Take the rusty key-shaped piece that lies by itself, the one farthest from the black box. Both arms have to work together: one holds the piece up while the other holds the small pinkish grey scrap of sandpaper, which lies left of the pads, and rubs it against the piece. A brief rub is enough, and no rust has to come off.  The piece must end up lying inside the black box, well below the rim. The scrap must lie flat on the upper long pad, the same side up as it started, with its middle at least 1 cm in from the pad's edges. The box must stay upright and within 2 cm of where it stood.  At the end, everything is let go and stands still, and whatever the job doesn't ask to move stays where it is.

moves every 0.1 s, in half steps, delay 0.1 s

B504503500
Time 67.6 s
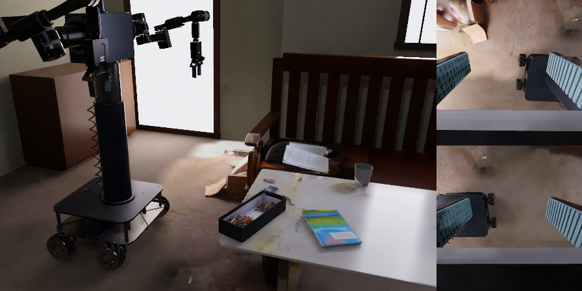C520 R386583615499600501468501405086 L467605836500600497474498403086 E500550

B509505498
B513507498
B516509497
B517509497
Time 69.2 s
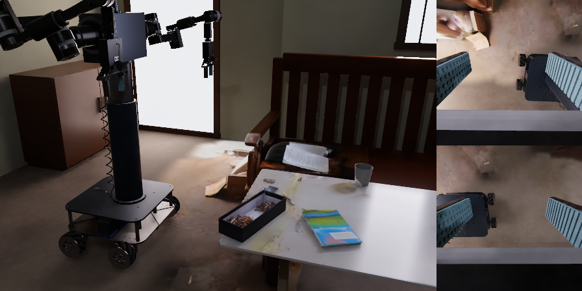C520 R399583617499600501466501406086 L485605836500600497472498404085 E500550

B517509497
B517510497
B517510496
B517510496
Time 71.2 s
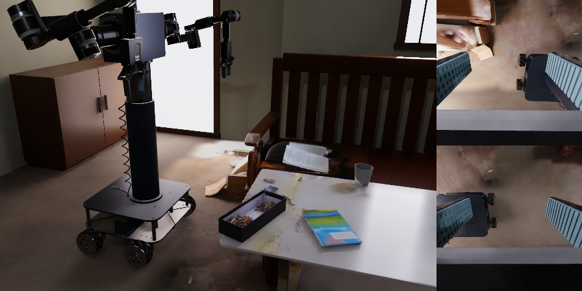C520 R418583619499600501462501407086 L512605835500600497469498405085 E500550

B517509496
B517509496
B517510496
B517510496
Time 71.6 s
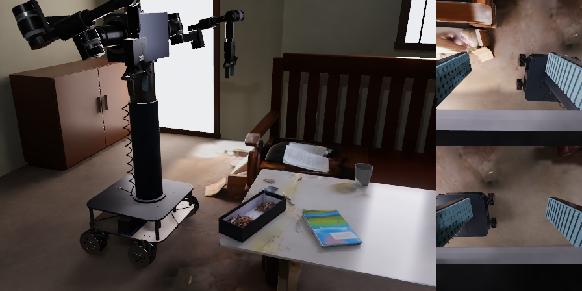C520 R422583619499600501462501408086 L517605834500600497468498405085 E500550

B517510496
B517509496
B517509497
B517509497
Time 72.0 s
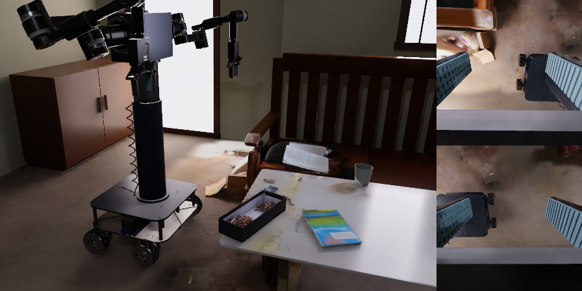C520 R426583620499600501461501408086 L523605834500600497467498405085 E500550

B517509496
B517510496
B517510496
B516510496
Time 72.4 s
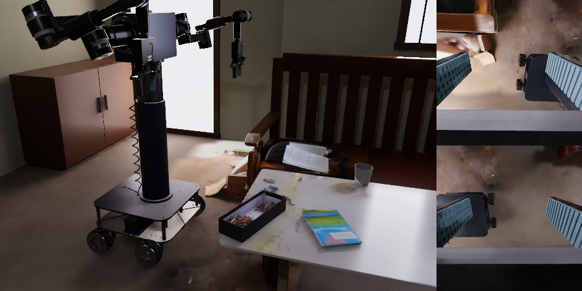C520 R430583620499600501460501408086 L528605833500600497467498406085 E500550

B516509496
B516509496
B517509496
B517509496
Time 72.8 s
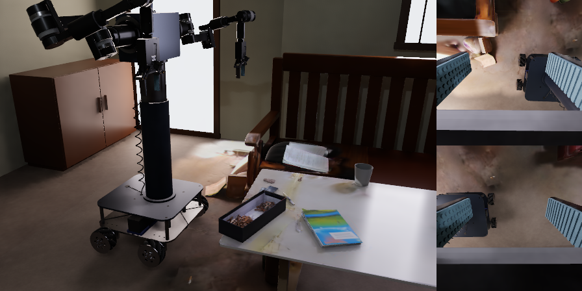C520 R433583620499600501460501409086 L533605833500600497466498406085 E500550

B517510496
B517510496
B517510496
B517509497
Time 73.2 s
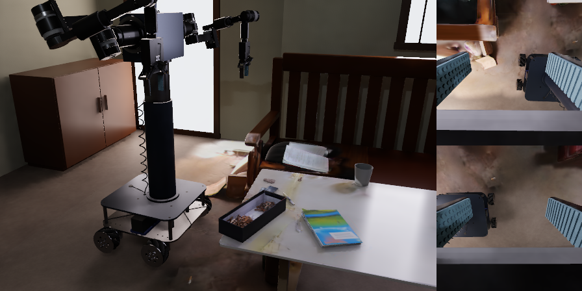C520 R437583620499600501459501409086 L539605832500600497465498406085 E500550

B517509496
B517509496
B517509496
B517510496
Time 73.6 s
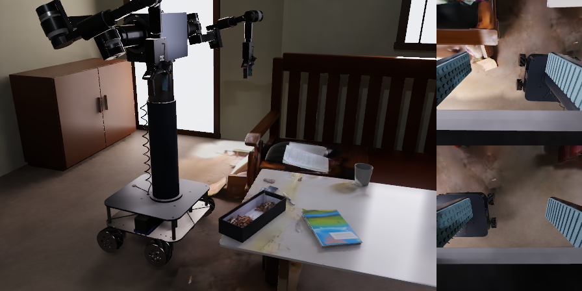C520 R441583620499600501458501409086 L544605832500600497465498406085 E500550

B516510496
B516510496
B516509497
B517509497
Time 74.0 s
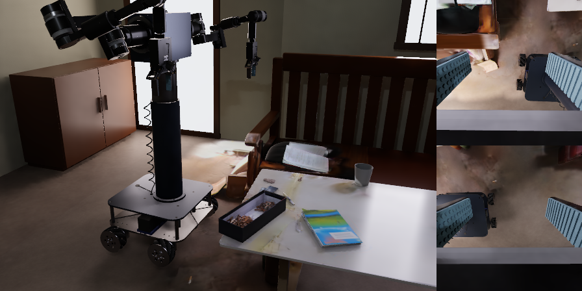C520 R445583620499600501458501409086 L549605831500600497464498407085 E500550

B517509496
B517510496
B517510496
B517510496
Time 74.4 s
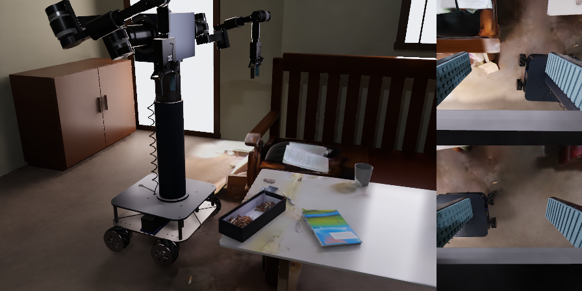C520 R449583620499600501457501410086 L555605830500600497463498407085 E500550

B517509496
B517509496
B517509496
B517509496
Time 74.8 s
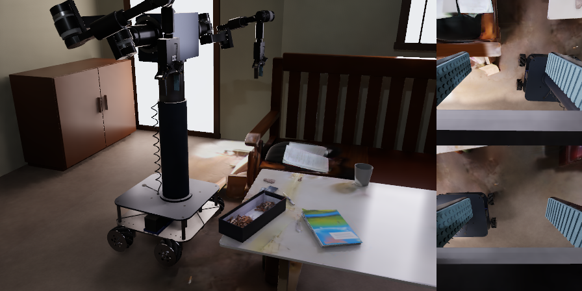C520 R452583621499600501456501410086 L560605830500600497463498407085 E500550

B516510496
B516510496
B516510496
B517509496
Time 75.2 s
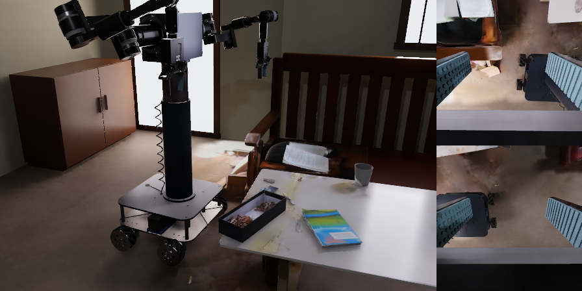C520 R456583621499600501456501410086 L565605829500600497462498408085 E500550

B517509496
B517509496
B517510497
B517510497
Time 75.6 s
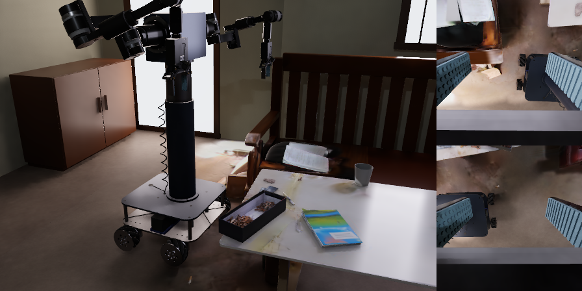C520 R460583621499600501455501411086 L571605828500600497461498408085 E500550

B517510496
B517509496
B517509496
B516509496
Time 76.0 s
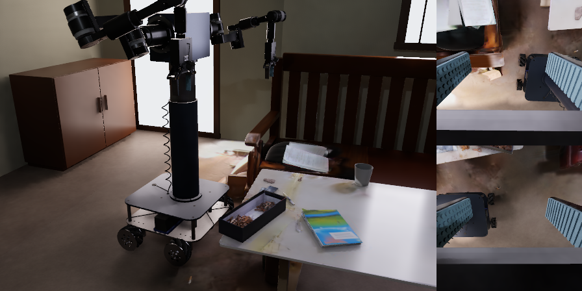C520 R464583621499600501454501411086 L576605827500600497461498408085 E500550

B516510496
B516510496
B517510496
B517509496
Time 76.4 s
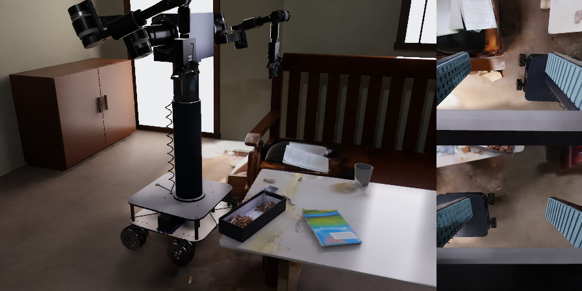C520 R467583621499600501454501411086 L581605826500600497460498408085 E500550

B517509496
B517509496
B517510496
B517510496
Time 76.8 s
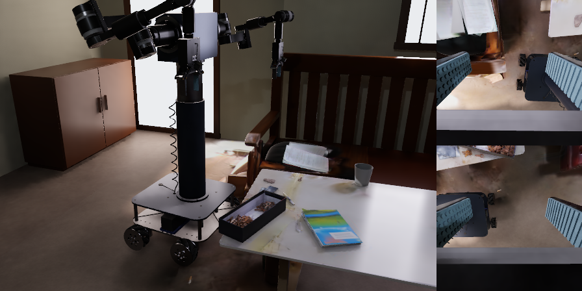C520 R471583620499600501453501412086 L586605825500600497459498409085 E500550

B517510497
B516509496
B516509496
B516509496
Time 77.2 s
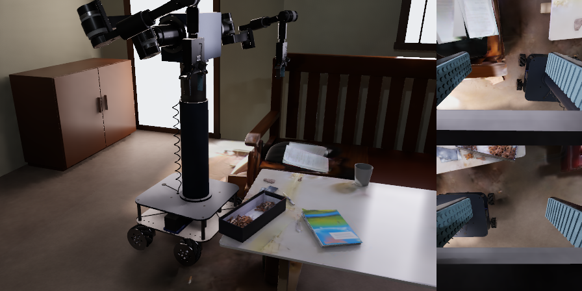C520 R475583620499600501452501412086 L592605825500600497459498409085 E500550

B517510496
B517510496
B517510496
B517509496
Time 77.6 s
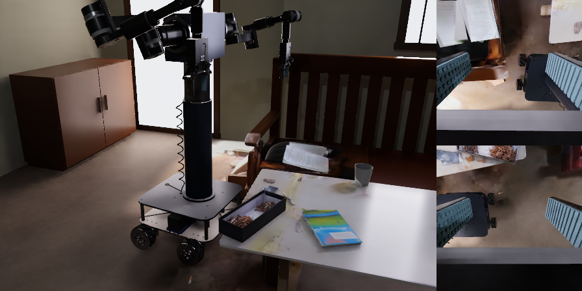C520 R479583620499600501452501412086 L597605824500600497458498409085 E500550

B517509496
B517509496
B516510496
B516510497
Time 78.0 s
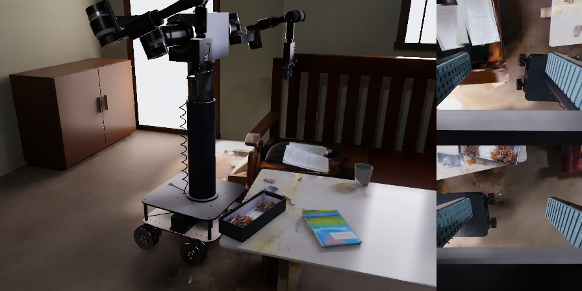C520 R483583620499600501451501413086 L602605822500600497457498410085 E500550

B516510496
B517509496
B517509496
B517509496
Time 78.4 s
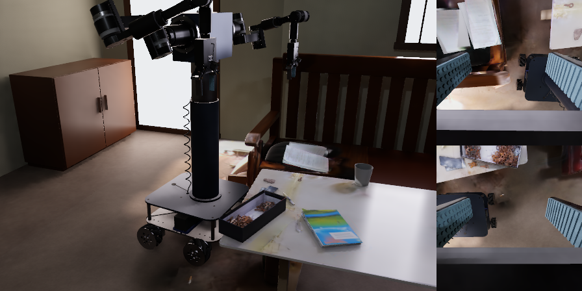C520 R486583620499600501451501413086 L607605821500600497457498410085 E500550

B517510496
B517510496
B517510496
B516510496
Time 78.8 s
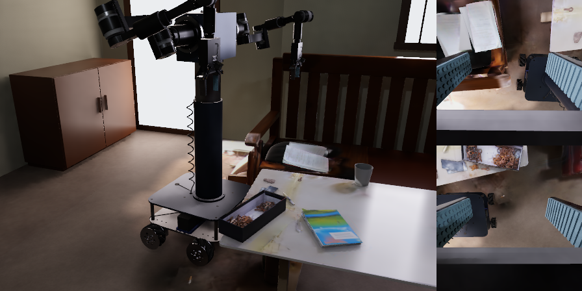C520 R490583620499600501450501413086 L613605820500600497456498410085 E500550

B516509497
B516509497
B517509496
B517510496
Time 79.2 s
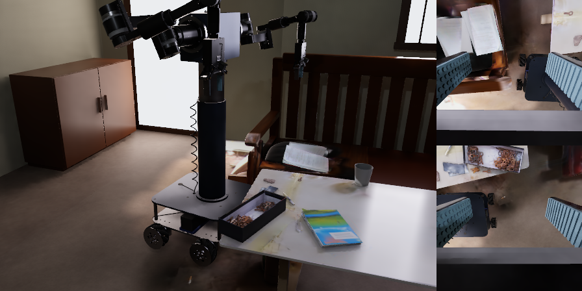C520 R494583619499600501449501414086 L618605819500600497455498411085 E500550

B517510496
B517510496
B517510496
B517509496
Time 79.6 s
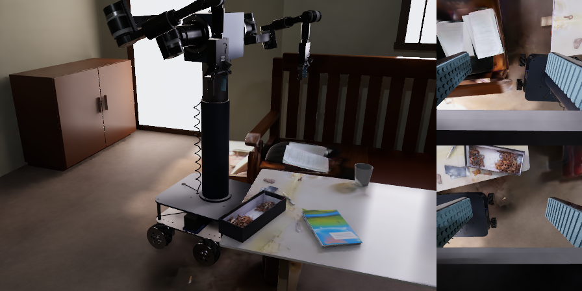C520 R498583619499600501449501414086 L623605818500600497455498411085 E500550

B516509496
B516509496
B512507497
B508505498
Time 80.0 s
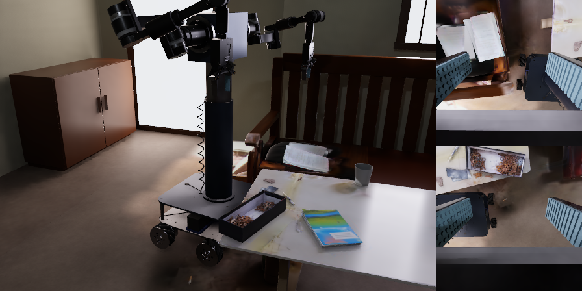C520 R501583619499600501448501415086 L628605817500600497454498411085 E500550

B504503499
hold
hold
hold
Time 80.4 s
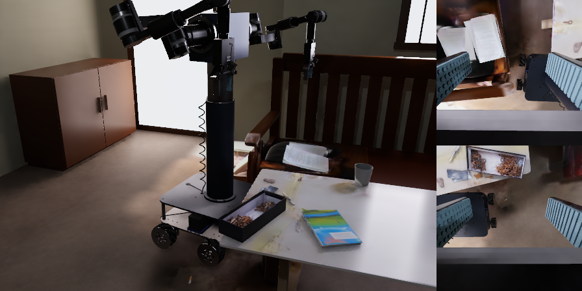C520 R502583619499600501448501415086 L630605816500600497454498411085 E500550

B506501500
B511501500
B516501500
B518501500
B519500500
B519500500
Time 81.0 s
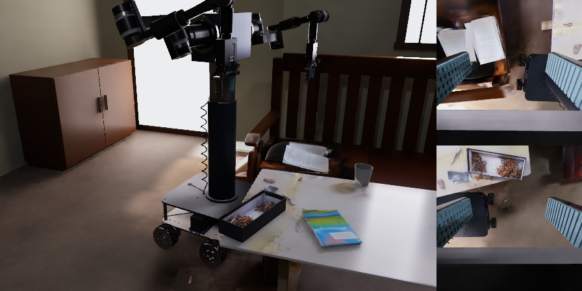C520 R506583617499600501448501415086 L633605815500600497454498411085 E500550

B514499500
B509499500
hold
hold
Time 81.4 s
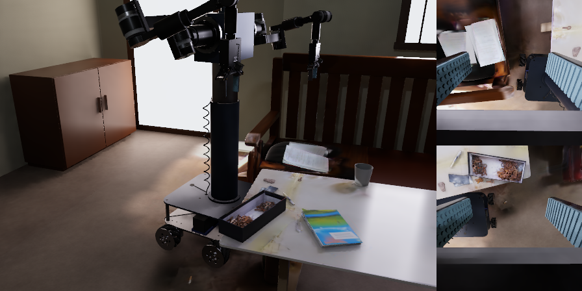C520 R509583615499600501448501415086 L636605813500600497454498411085 E500550

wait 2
R507514512500502500492 L496514486500480500471
R514530524500504500492 L492528470500458500471
R521550536500506500493 L486544453501438502478
R526562545500508500500 L483556443501422502500
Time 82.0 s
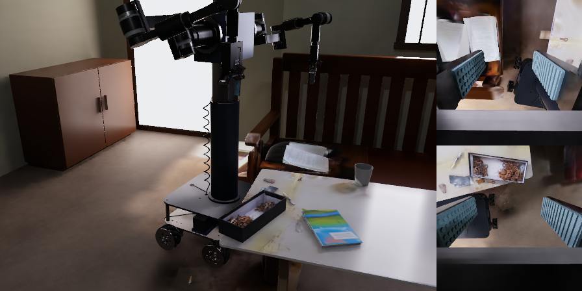C520 R511588619500600501446501416077 L635609809500600497477497403054 E500550

R528566548500508500500 L481558439500420500507
R529566550500508500500 L481558439500420500500
R529566550500508500500 L481558437501422502500
R527566549501508502500 L481558437501422502500
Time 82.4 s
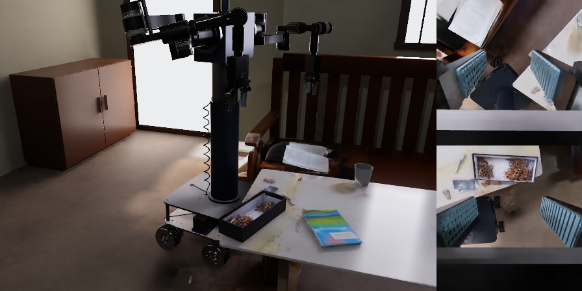C520 R518602629500600501440501420076 L631621796501600498540498409055 E500550

R527566549501508502500 L481558437501420502500
R528568551500508500500 L479560436499420503500
R529566550500508500500 L480560438500420500500
R529566550498508501500 L480560438500418500500
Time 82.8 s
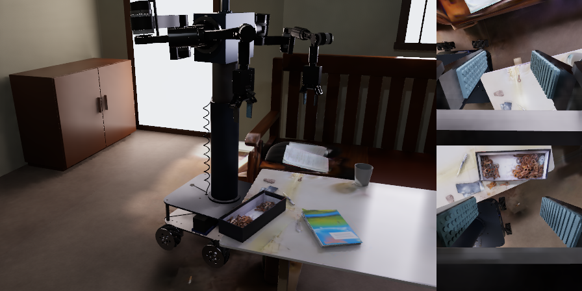C520 R524616639500600501434501425076 L627634783501600499588498452055 E500550

R526566552499506503500 L478558434501420502500
R528568551501506502500 L480560435501420502500
R528566551500508500500 L480560435500420500500
R528566551500508500500 L476562433498420501500
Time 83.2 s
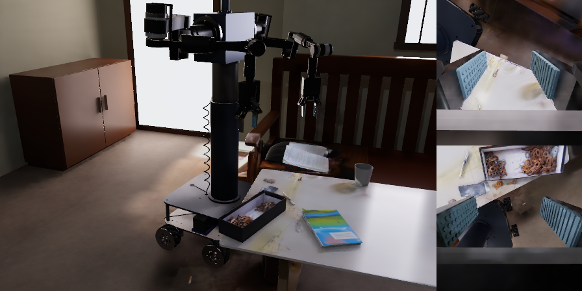C520 R531630650500600500429500430076 L623647769501600500599499515055 E500550

R528566551500506500500 L475562431498420501500
R528566551500508500500 L479562433500420500500
R528566551501508502500 L478562432500420500500
R528566551501508502500 L474562429500420500500
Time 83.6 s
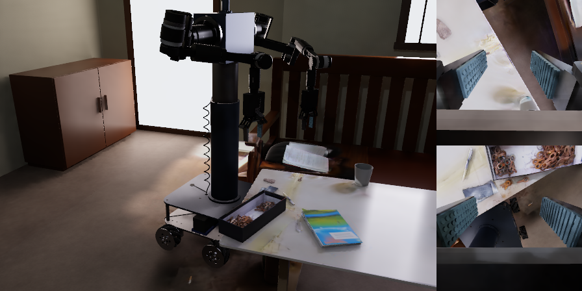C520 R537644660500600500424500435076 L619661755501600500569499572055 E500550

R528566555500506500500 L479564433500418500500
R529566553500506500500 L477564430500418500500
R527566554500508500500 L478564432500420500500
R530566554500508500500 L476566433500420500500
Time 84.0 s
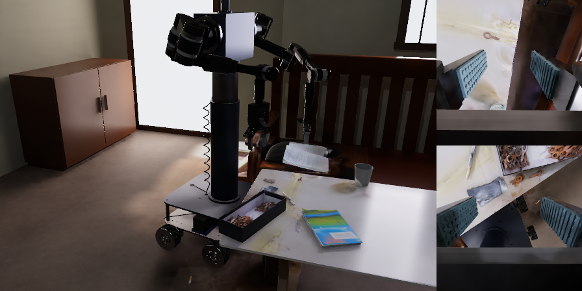C520 R544658670500600500420500441076 L615675740501600501511499599055 E500550

R527566554500508500500 L478570439503420501500
R529566553500508500500 L477574442503418501500
R528564551501508502500 L484584456507418500500
R528566555500508500500 L484590465507426500500
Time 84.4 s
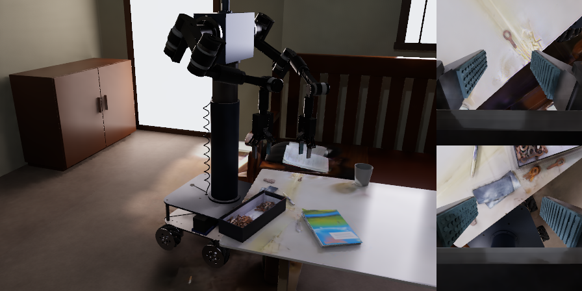C520 R550673680500600499416499446076 L612691728501600503449497586055 E500550

R515536533 L490552483506454499500
R511526526503502501500 L484546493502458499500
R512522512 L496540498506474503500
R513528518500504500500 L500548504501472502500
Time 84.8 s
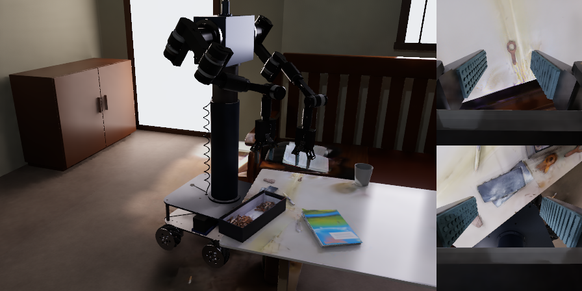C520 R554681687500600500414500450076 L609703724499600506422495562055 E500550

R510522513 L498538501503476501500
R502510503 L502516499505496501500
R500504500 L502508496508500502500
R505512504 L501520497508490502500
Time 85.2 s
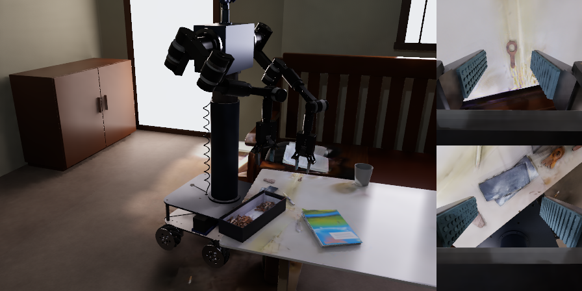C520 R555684690499600500413500451076 L610709725497600509415493553055 E500550

R508518509 L501532497508482502500
R504514507 L501522497505490501500
R502506503 L501508497
L501504497
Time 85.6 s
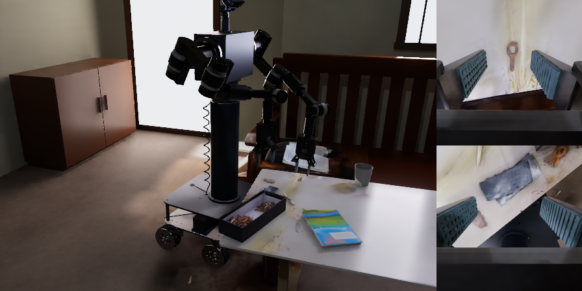C520 R556686691499600500413500451076 L610712724496599511411491545055 E500550

L502504499
hold
hold
L496508500496500498478
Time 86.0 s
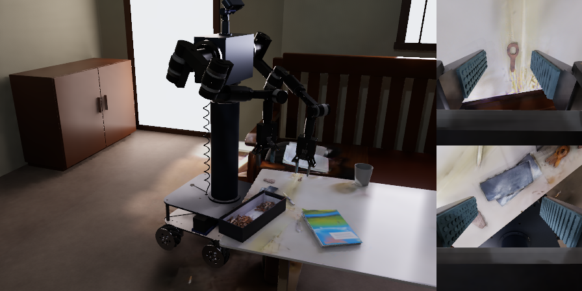C520 R556686691500600500413500451076 L610712724496599512411491545055 E500550

L491516501491498496478
L495526503488500495484
L490534503485500495500
L496532505490500494505
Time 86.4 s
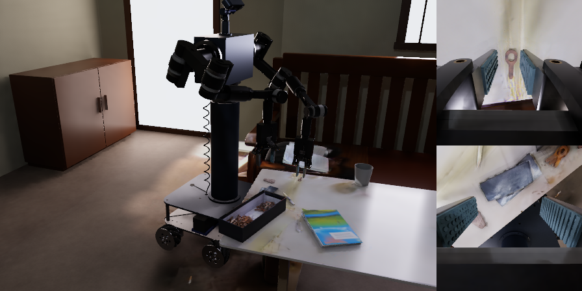C520 R556686691500600500413500451076 L608715723498600504411496545029 E500550

L500526504
L500518500
L497512499
L500506500
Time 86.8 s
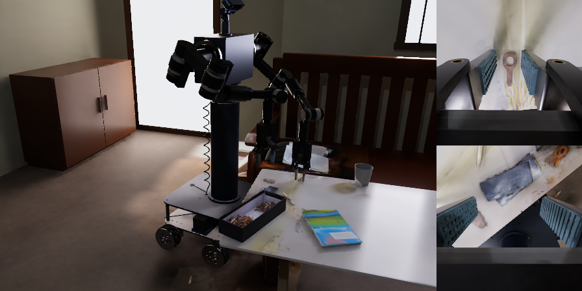C520 R556686691500600500413500451076 L607720724500600501411500545031 E500550

hold
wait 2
L500502500
L500504500
L500504500
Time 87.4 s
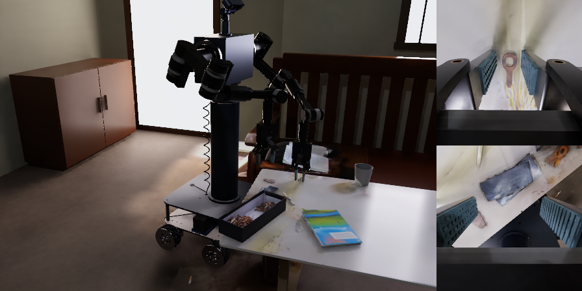C520 R556686691500600500413500451076 L607721724500600501411500545031 E500550

hold
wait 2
L500502500500500500495
L500502500500500500495
L500502500498500501495
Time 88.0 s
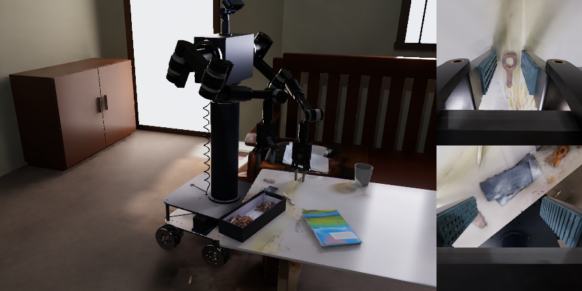C520 R556686691500600500413500451076 L607721724500600501411500545030 E500550

L500502500500498500495
L502502499500498500495
L500502500500500500495
L498502501500500500495
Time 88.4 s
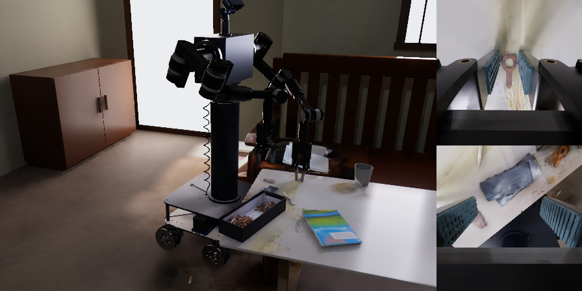C520 R556686691500600500413500451076 L607721724500600501411500545023 E500550

L500500500500500500495
L500500500500500500495
L500502500500500500495
L501502502500500500495
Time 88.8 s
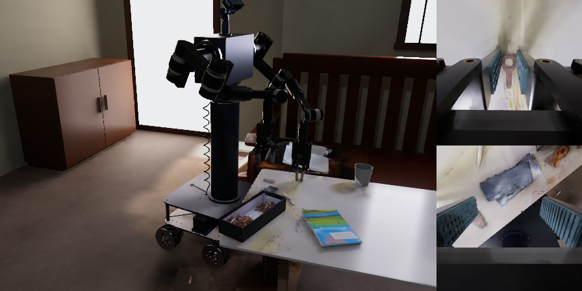C520 R556686691500600500413500451076 L607721724500600501411500545019 E500550

L500500500500500500495
L502494499500518500508
L503488498498536501500
L506482499498554501500
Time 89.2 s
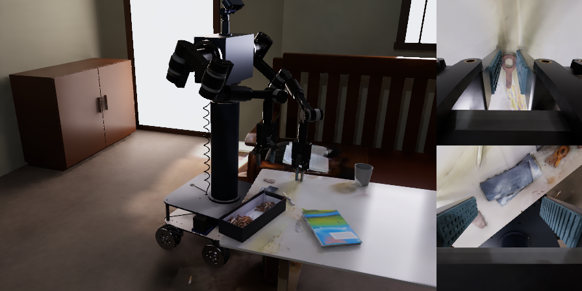C520 R556686691500600500413500451076 L607721724500600501416500554018 E500550

L507476500500568500500
L506474499500572500500
L504474500500572500500
L502474503499570498500
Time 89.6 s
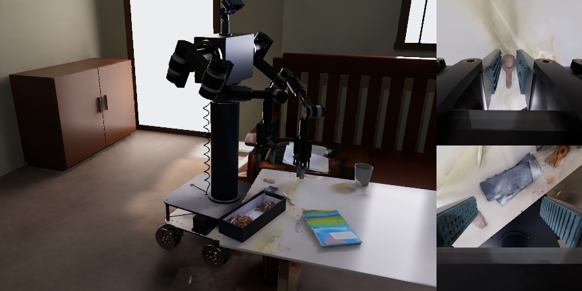C520 R556686691500600500413500451076 L607716723500600500454500589018 E500550

L500474507500572500500
L497476511500572500500
L495478512500570500500
L493480516501572497500
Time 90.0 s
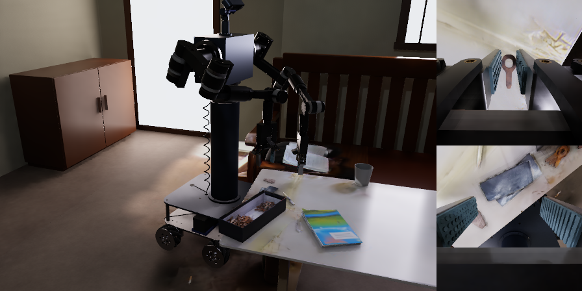C520 R556686691500600500413500451076 L606710725500600500510500600018 E500550

L491480517500572496500
L491482517498572497500
L491482517498572497500
L491482517495572496500
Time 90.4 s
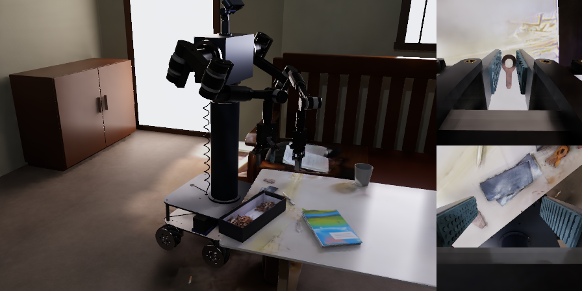C520 R556686691500600500413500451076 L604706729502600498562500579018 E500550

L491484517495572496500
L490484518496572498500
L490482518496570498500
L490482518496570500500
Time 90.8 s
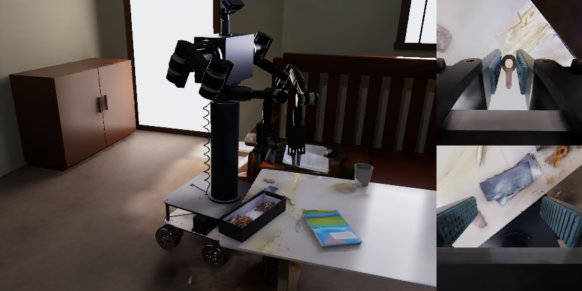C520 R556686691500600500413500451076 L602702733503600494595499533018 E500550

L490482518496572500500
L491482517496560500500
L491482517496548500500
R507512519500514500500 L490482518496532500500
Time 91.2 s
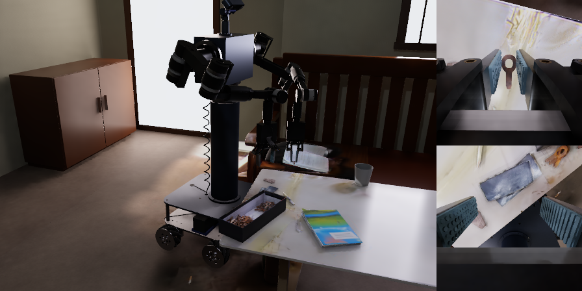C520 R556686691500600500413500451076 L600697737499600490598500483018 E500550

R514522540500528500500 L490484518496520500500
R522534564500540500500 L489484516496510500500
R529542580498550501500 L489482516497502502500
R530544587500552500500 L490482515497500502500
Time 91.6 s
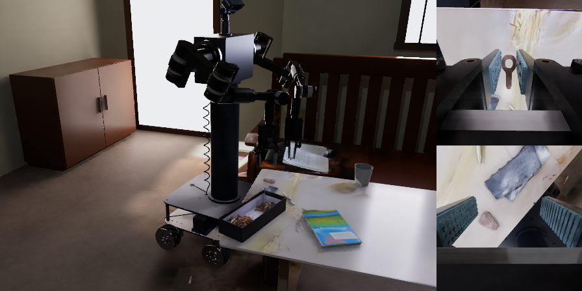C520 R560691700500600499403499476076 L597694740496599487595499469018 E500550

R530544589500552500500 L491482517496500500500
R529550588500550500500 L490482518496500500500
R528554586500546500500 L490482518497500502500
R517558555500528500500 L492486514495500503500
